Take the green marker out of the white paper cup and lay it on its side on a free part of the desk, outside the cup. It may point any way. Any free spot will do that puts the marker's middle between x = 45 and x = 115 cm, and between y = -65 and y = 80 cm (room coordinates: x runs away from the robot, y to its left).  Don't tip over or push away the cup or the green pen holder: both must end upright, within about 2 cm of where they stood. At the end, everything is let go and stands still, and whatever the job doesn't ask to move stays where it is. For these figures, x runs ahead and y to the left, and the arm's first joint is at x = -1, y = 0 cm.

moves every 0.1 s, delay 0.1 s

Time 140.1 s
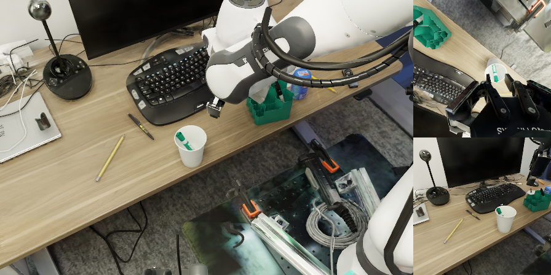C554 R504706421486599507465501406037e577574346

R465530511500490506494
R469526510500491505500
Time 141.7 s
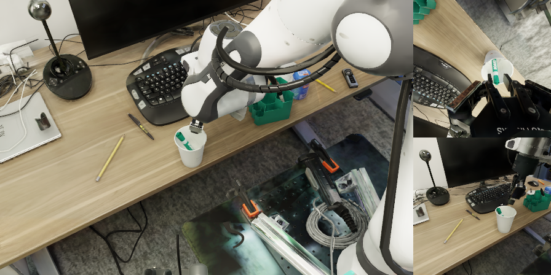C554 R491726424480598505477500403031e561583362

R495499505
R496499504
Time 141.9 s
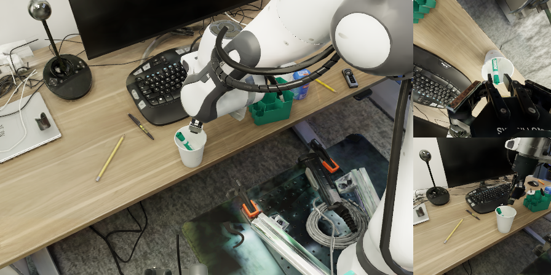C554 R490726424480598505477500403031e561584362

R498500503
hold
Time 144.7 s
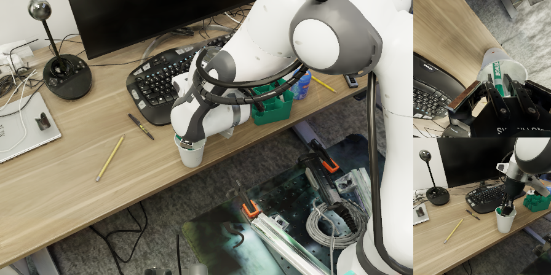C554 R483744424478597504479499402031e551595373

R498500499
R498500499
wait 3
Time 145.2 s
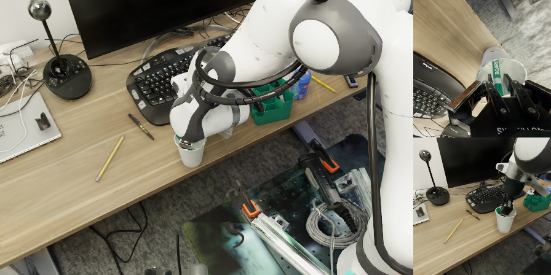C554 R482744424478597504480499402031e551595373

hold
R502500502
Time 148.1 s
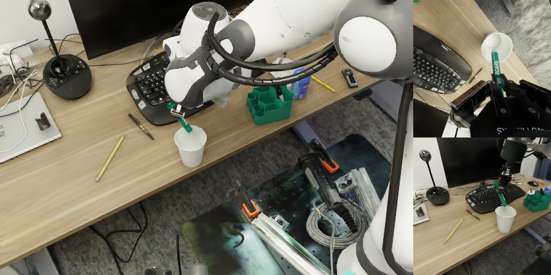C554 R479715427476597506478500402015e561582360

R514498490499499497490
R513499491
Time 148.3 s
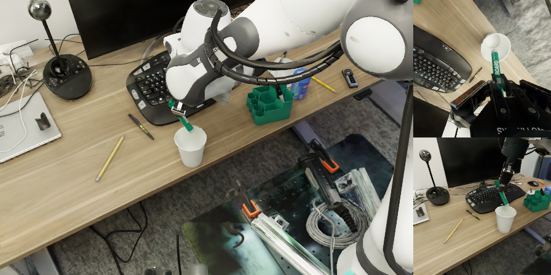C554 R480714426476597505478500402015e563582359

R511498492
R509496493
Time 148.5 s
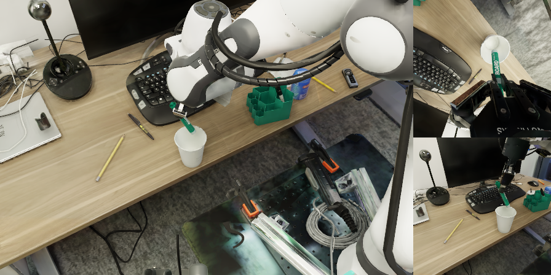C554 R481714425477597505478500402015e563581358

R506495495
R503495497
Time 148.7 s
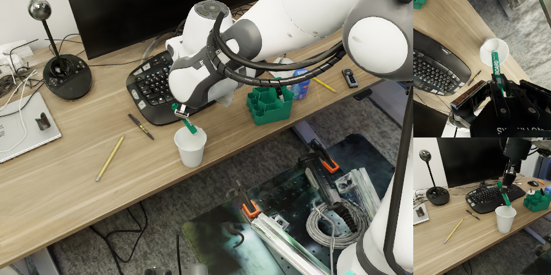C554 R482714425478597505479500402015e563581358

R501497499
R500500500
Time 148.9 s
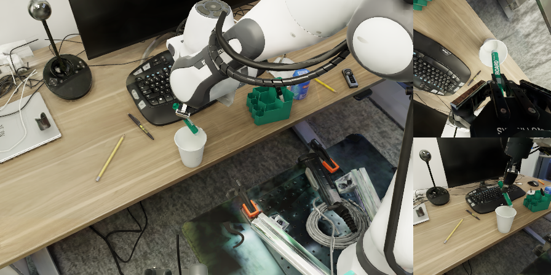C554 R483713424478598505479500402015e564580357

hold
R499502501
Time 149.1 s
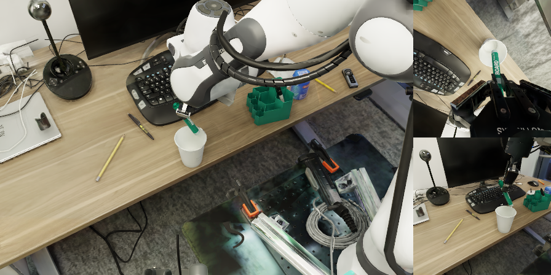C554 R483713424478598505479500402015e565580357

R499502501
R499502501
R499502501
R499502501
R499502501
R499502501
R495501501497504499490
R491501500495509498490
R484501500491514496490
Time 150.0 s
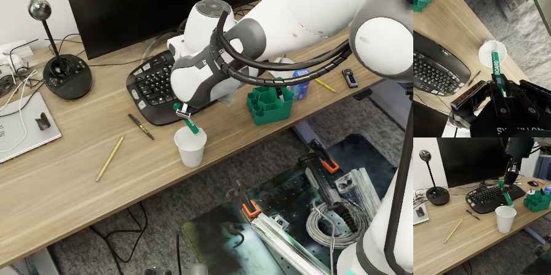C554 R483713423479598504477499403015e564580357

R478501501488518495490
R473502503486521494490
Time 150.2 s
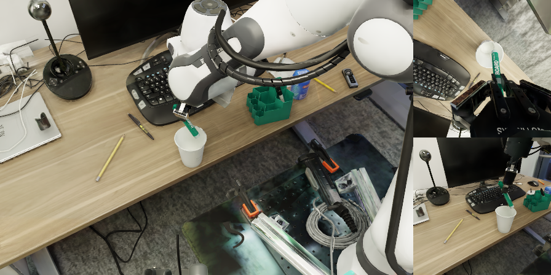C554 R483713422480598502472496404015e564580357

R471505505486522493490
R470508505485522493490
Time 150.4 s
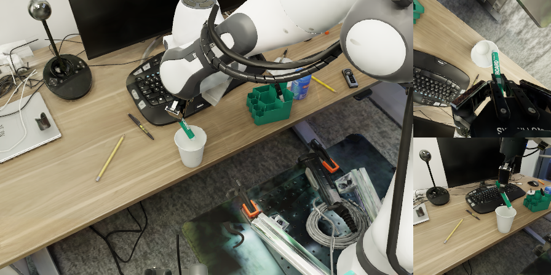C554 R480713421484599496459490409015e562582358

R470511505485523493490
R469513504484523494490
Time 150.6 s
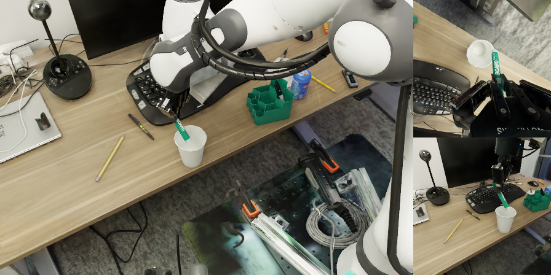C554 R477713421487599491449486415015e559584360

R468515503484523494490
R467516503484523495490
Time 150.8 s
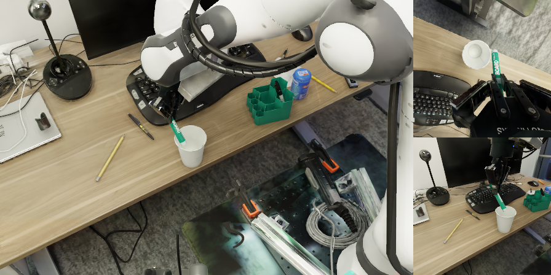C554 R474715421490598486439482423015e555587363

R466517502484523495490
R466519502484524495490
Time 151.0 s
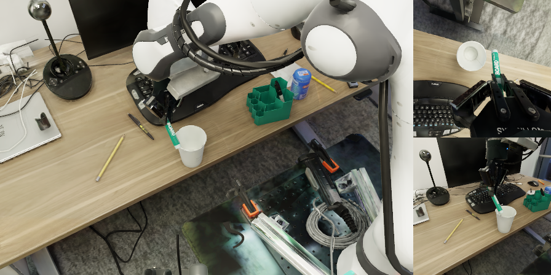C554 R471717421491598480430479432015e552590366

R466520502483524494490
R467522502483524494490
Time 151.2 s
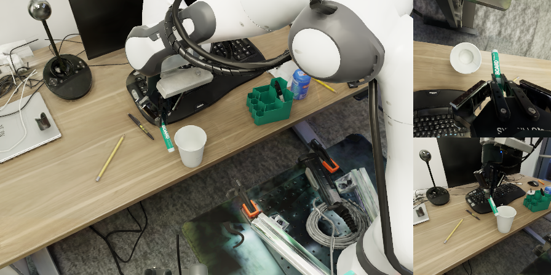C554 R468719420492596474422477442015e549594369

R467523502483523495490
R467524502483523495490
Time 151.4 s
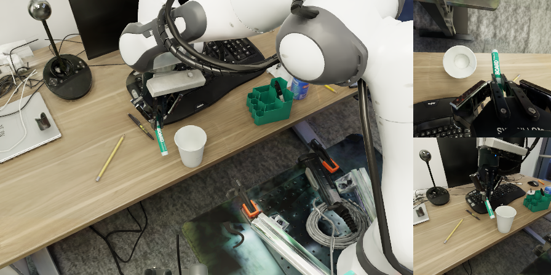C554 R465721420492595469416477451015e547597371

R468525502483524495490
R469526502483524495490
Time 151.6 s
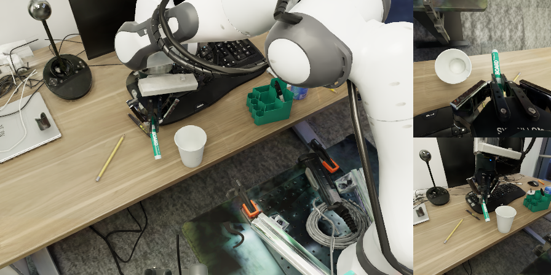C554 R461725419491592462409477466015e543603374

R471527503483524495490
R473528504483524495490
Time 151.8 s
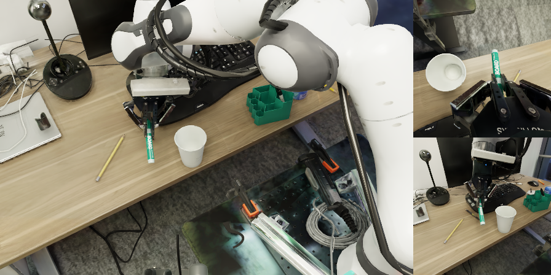C554 R458729419490590457405478478015e540608377

R474528504483524496490
R475529504482525496490
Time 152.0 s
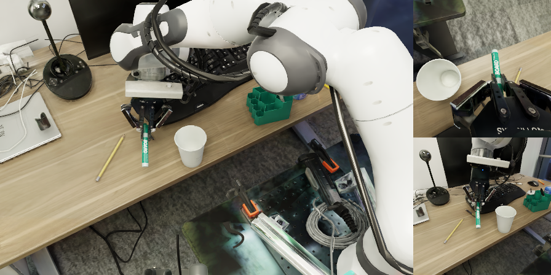C554 R456733418488587452402481491015e538613379

R476529504482525496490
R477530504482525496490
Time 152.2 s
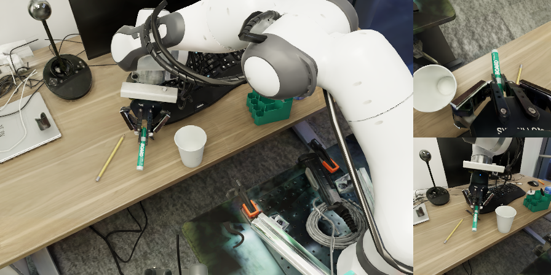C554 R454737418485584448401484504015e537618382

R478530503482525497490
R479531503482525497490
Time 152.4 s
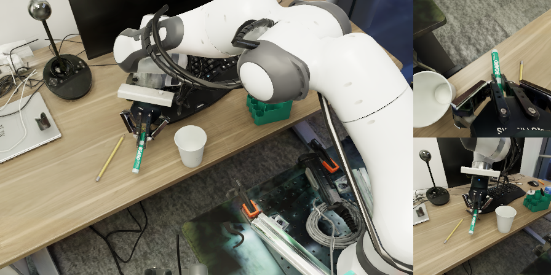C554 R452742418481581444402489516015e536623384

R480530503482524497490
R483520503486518499490
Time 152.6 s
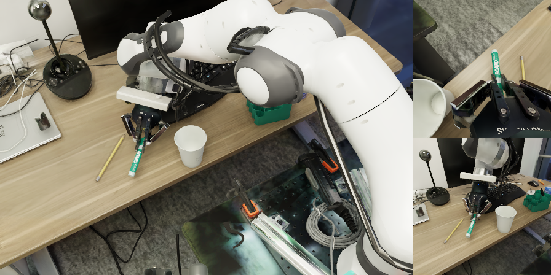C554 R451747418477578441404493528015e535628386

R484517504489514500490
R485514503491511501490
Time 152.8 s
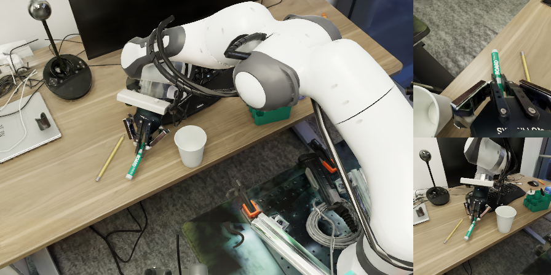C554 R450752418474575439407498536015e535632388

R486512503491510502490
R487511503492509503490
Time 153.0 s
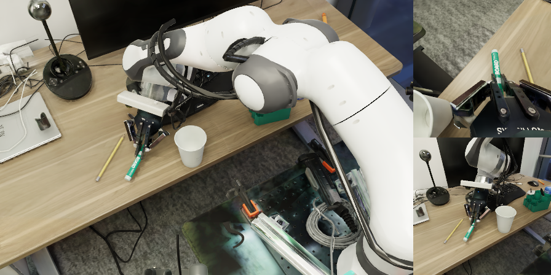C554 R449754418473574439408500540015e535635388

R489510503493507503490
R490509504495506503490
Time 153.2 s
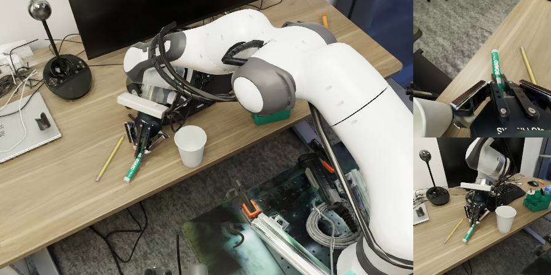C554 R449756418472573438410501543015e535637389

R489507504495505504490
R489505503496504504490
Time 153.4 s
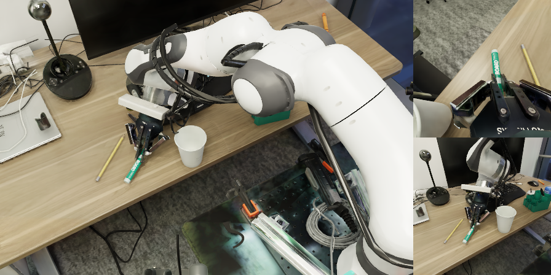C554 R449758418471573438410502544015e535639389

R489505503496504504490
R489505504496504504490
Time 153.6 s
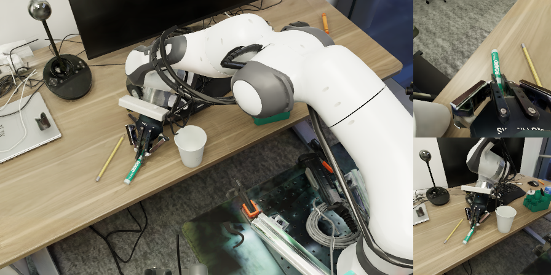C554 R449759418471573438410502544015e535640389

R490503504496504504490
R490502504497504504490
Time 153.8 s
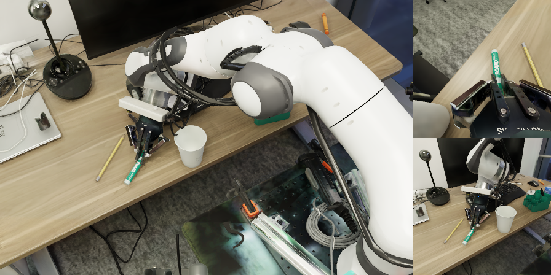C554 R449760418471572437410502544015e535640390

R491501504497504504490
R491501504497504504490
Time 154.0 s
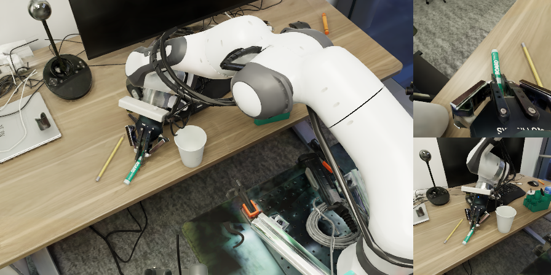C554 R449760418471572437410502544015e535641390

R491501504497504504490
R491501504497504504490
R492501504497503503490
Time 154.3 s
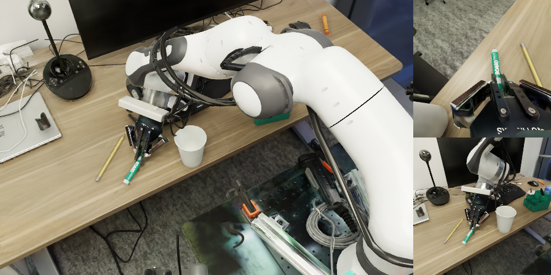C554 R448760418470572437411501545015e535641390

R494501503498502502490
R496500502
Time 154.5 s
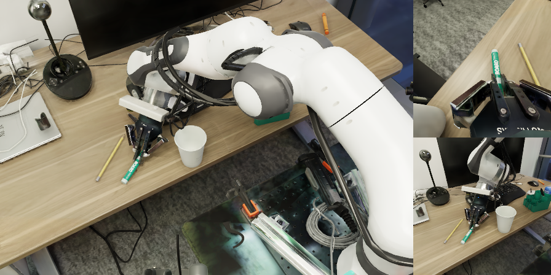C554 R447760419467570437411501546015e535643391

R498498499
R499498498
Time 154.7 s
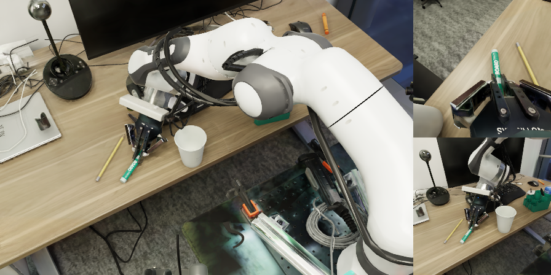C554 R446761419466570437412500547015e536644391

R501498498
R501498498
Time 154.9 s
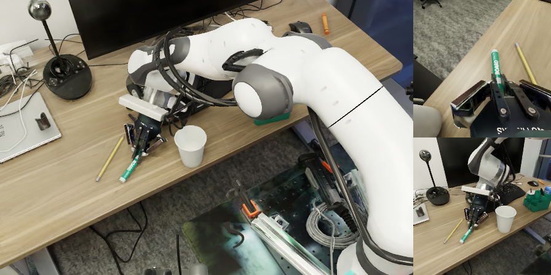C554 R446760419466569437412500547015e536644391

R502499498
R502500499
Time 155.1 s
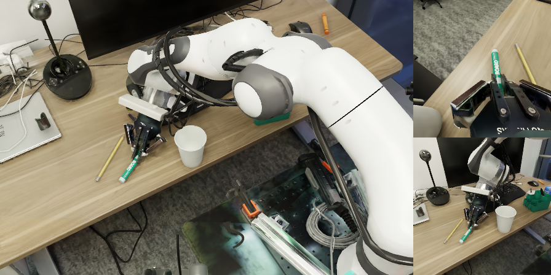C554 R446760419466569436412500547015e536644391

R502500499
R502500499
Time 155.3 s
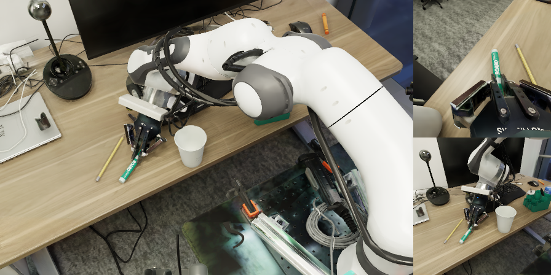C554 R446760419466569436412500547015e536644391

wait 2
R502500500501499499523
R502500500501499499523
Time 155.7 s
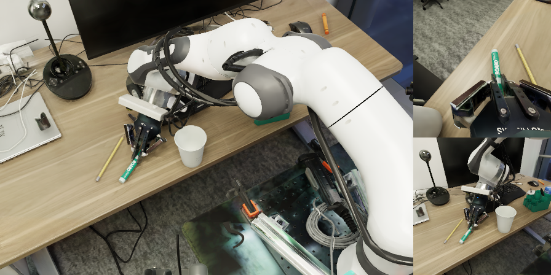C554 R446760419466569436412500547015e536644391

R502499500501499499523
R502499500501499499514
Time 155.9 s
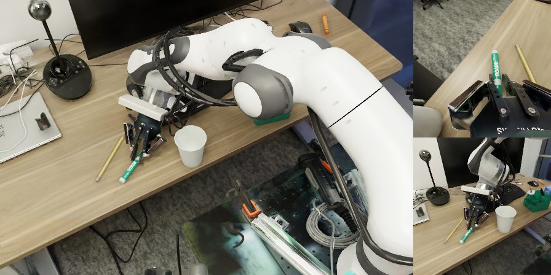C554 R446760419466569436412500547030e536644391

R503492502
R504485504
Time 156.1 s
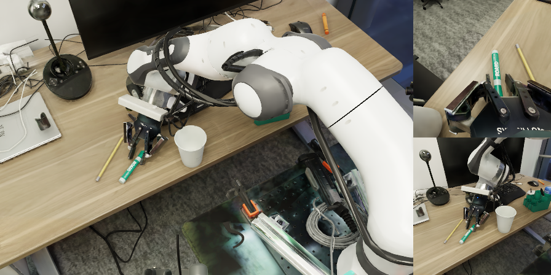C554 R446760419466569436412500547038e536644391

R506468509500500500517
R509453512500500500517
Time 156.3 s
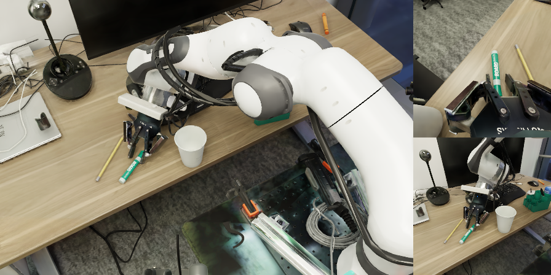C554 R446759420467569436412500547040e536643391

R512440514500500500540
R515432514500500500537
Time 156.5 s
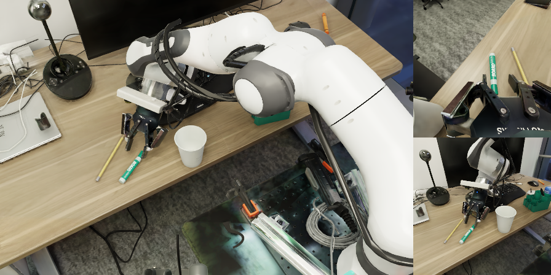C554 R446753422467570436411500546054e536640391

R517434512500500499533
R518440510499500499526
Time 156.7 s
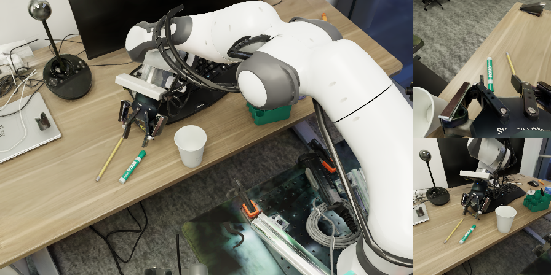C554 R446743425466570437411499546067e538634391

R515461504499500499517
R512480499499500500507
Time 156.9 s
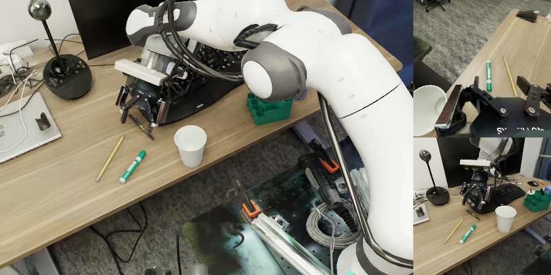C554 R448733427467570437411500546085e539629390

R510496495
R508503494
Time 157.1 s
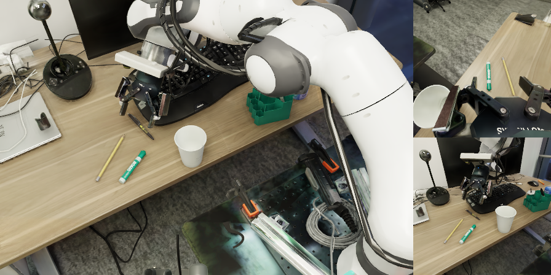C554 R448729428467570437411500546088e540627390

R507503495
R506501497
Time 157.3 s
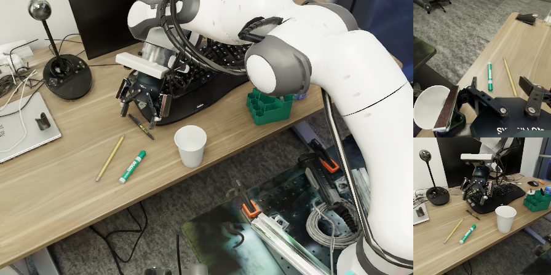C554 R449730427467570436411501546088e541627390

R504499498
R502497500
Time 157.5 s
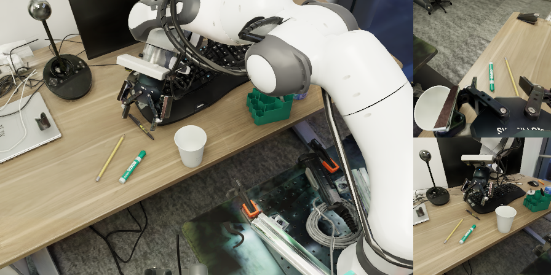C554 R450731427468569436411502546088e541627390

R500497500
hold
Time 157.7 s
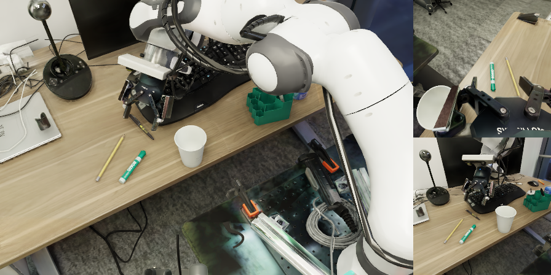C554 R451730427467569436411502547088e541626390

hold
R499502500
